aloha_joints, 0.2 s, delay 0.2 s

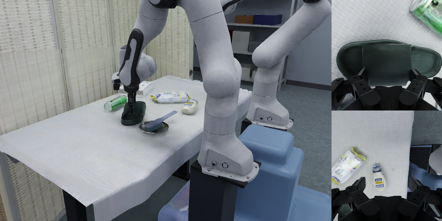R joints 0 -40 -1 -154 -1 112 45, 323 -253 296, -4 0 -100, -100 -1 4, 85. L joints 18 21 -28 -137 -7 167 -82, 533 125 66, 16 -22 -96, 57 -77 27, 77. Camera -375 1088 573, 55 -75 -37, -81 -59 0
[0.307, 0.363, -0.488, -2.398, -0.129, 2.916, -1.437, 0.91, 0.002, -0.696, -0.011, -2.687, -0.010, 1.947, 0.779, 1.00]

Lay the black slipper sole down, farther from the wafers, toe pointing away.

[0.292, 0.178, -0.489, -2.375, -0.168, 2.694, -1.468, 0.45, 0.002, -0.696, -0.011, -2.687, -0.010, 1.947, 0.779, 1.00]
